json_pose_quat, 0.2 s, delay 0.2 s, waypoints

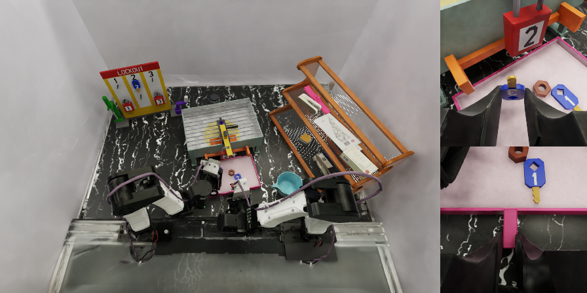R 126 -40 27, 85 18 -50, 21 -98 0, 16. L 236 31 71, 91 -38 -17, -38 -93 2, 27. Camera -192 2 962, 51 2 -86, 1 -100 -2
{"right": {"position": [0.126, -0.040, 0.027], "rotation": [0.053, -0.861, -0.090, -0.497], "gripper": 0.016}, "left": {"position": [0.236, 0.031, 0.071], "rotation": [0.131, 0.753, -0.143, 0.629], "gripper": 0.027}}

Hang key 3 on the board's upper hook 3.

{"right": {"rotation": [0.051, -0.861, -0.093, -0.498], "gripper": 0.000}, "left": {"position": [0.214, 0.093, 0.092], "rotation": [0.043, 0.756, -0.182, 0.627], "gripper": 0.000}}
